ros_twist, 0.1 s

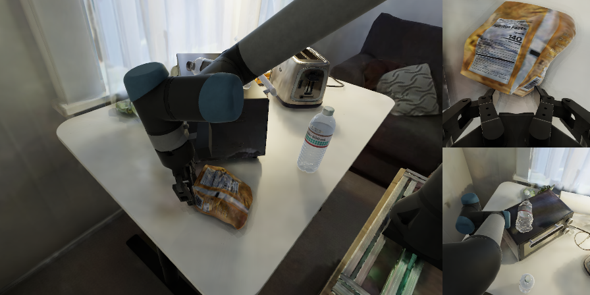R 441 318 27, -18 -18 -97, -72 70 0, 55. Camera 138 570 476, 52 -59 -62, -72 -69 6

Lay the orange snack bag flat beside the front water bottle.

twist: {linear: {x: -0.138, y: -0.133, z: -0.004}, angular: {x: 0.00, y: 0.00, z: 0.22}}
gripper: {position: 0.055}
